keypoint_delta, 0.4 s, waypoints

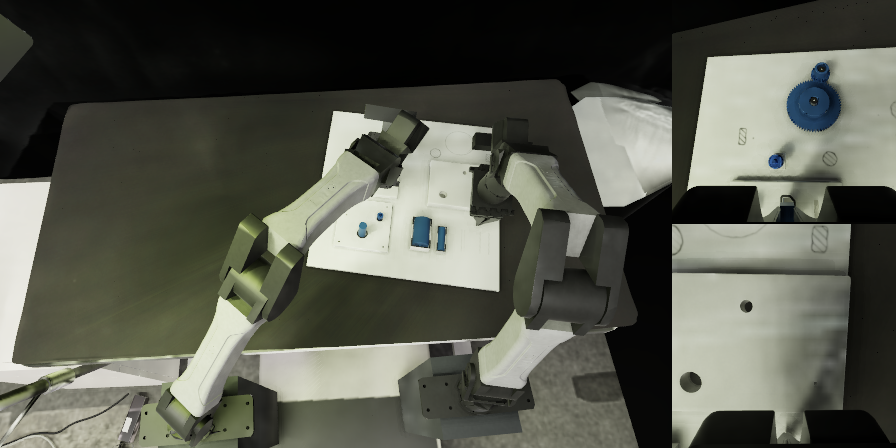R 281 854 371, 2 98 21, 99 0 -12, 0. L 68 829 461, 2 80 60, 99 8 -14, 10. Camera 877, -1 92 40, 100 1 0

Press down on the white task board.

R500507501498501494498502494 L500504501489500499508501497
